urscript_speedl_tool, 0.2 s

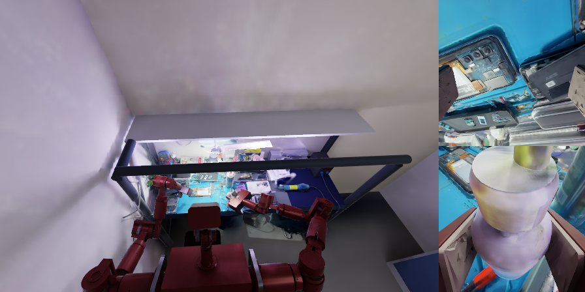R 75 1093 552, -59 55 59, 70 -1 71, 37. L -233 1110 591, 13 94 32, -93 0 36, 74. Camera 1186, 0 73 68, 100 0 0

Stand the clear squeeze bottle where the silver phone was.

speedl(in_tool([0.061, -0.228, 0.110, 0.01, 0.01, -0.02]), a=5) # right
rq_move(152) # right
speedl(in_tool([0.000, 0.000, 0.000, 0.00, 0.00, 0.00]), a=5) # left
rq_move(0) # left
